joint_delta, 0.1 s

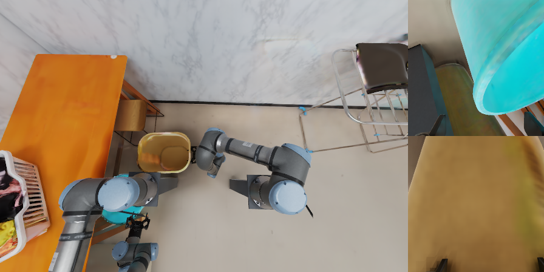R joints -25 -214 -71 73 115 165, 238 147 250, -5 87 -48, -100 -5 1, 87. L joints -266 -168 -116 -35 85 25, -194 447 371, 74 14 -65, 16 91 37, 88. Camera 67 1 1514, 27 0 -96, 2 -100 0

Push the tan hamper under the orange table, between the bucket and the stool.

R526507515486474518501
